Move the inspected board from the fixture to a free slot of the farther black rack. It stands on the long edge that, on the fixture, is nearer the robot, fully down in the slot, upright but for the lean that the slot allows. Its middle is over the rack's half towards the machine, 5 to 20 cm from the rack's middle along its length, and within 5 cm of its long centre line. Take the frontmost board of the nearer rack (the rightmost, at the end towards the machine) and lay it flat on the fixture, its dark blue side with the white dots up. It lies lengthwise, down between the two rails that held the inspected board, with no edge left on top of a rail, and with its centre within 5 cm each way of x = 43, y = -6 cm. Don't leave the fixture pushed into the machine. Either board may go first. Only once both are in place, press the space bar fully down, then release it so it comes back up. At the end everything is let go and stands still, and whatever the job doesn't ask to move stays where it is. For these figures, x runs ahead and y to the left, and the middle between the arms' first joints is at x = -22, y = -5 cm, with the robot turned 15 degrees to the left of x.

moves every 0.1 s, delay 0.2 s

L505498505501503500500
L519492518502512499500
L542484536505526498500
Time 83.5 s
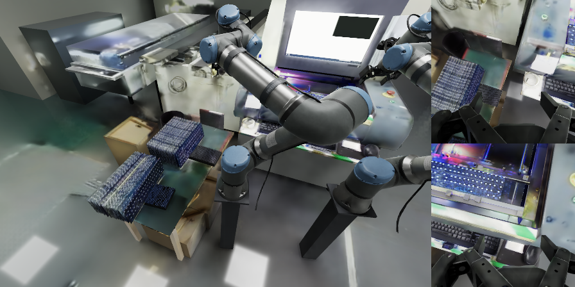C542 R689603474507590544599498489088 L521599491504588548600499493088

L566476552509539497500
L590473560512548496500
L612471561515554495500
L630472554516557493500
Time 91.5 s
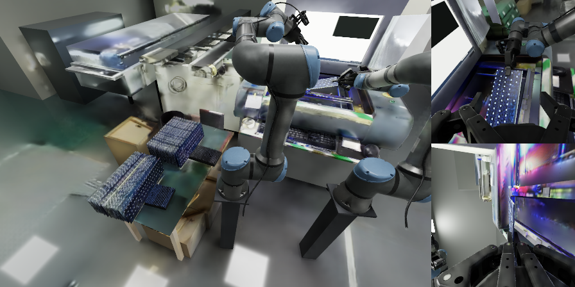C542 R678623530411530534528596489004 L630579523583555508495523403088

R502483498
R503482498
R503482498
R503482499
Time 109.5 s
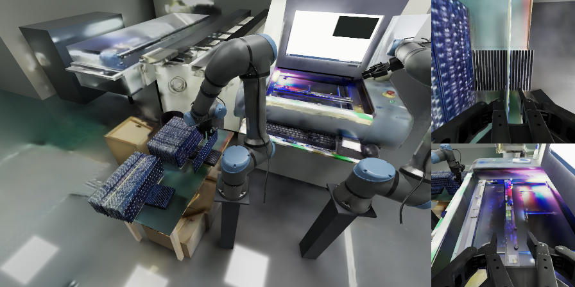C542 R719616531424559529536500593050 L492708495500600500593500463021

hold
L497500499
L486501496502500501500
L471502491504499501500
L456504484506498502500
L445504477507497502500
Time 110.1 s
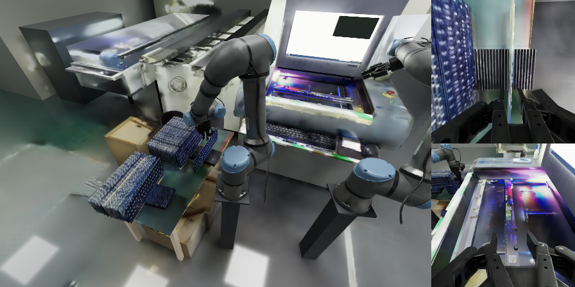C542 R719616531424559529535500593050 L487708493499600502593501463021

L435505468509497504500
L429504459509497506500
L426503449509496508500
L426500440508496510500
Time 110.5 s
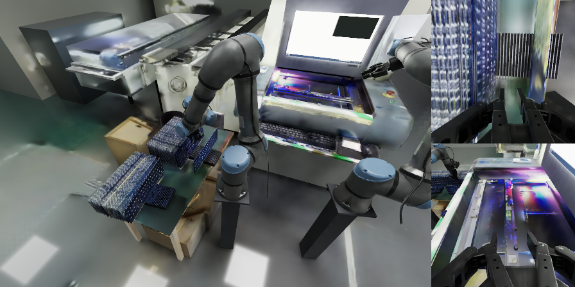C542 R719616531424559529535500594050 L465709483494599512594510467021

L429499431507496512500
L436497424505496514500
L444495420503496514500
L453493419500496514500
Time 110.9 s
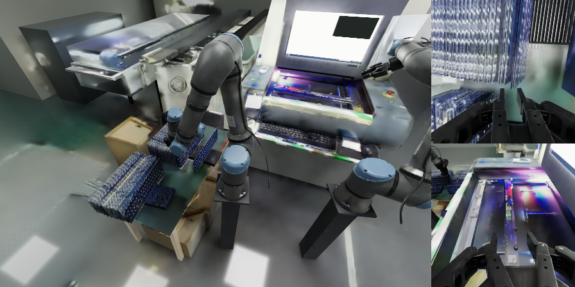C542 R719616531424559529535500594050 L439708459479596520593526474021

L462491421498496514500
L471491426497496513500
L479491434497497512500
L486493445496498509500
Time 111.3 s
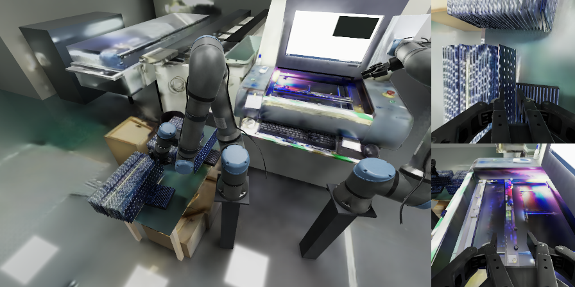C542 R719616531424559529535500594050 L423705430461590517588542479021

L493494459496498507500
L497497475498498504500
L500499490
hold
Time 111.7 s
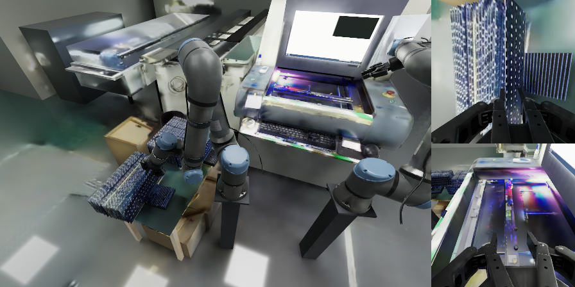C542 R719616531424559529535500594050 L419702413451587512584550479021

hold
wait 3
L496504501498501494500
L493508502497501489500
L489509503495500485500
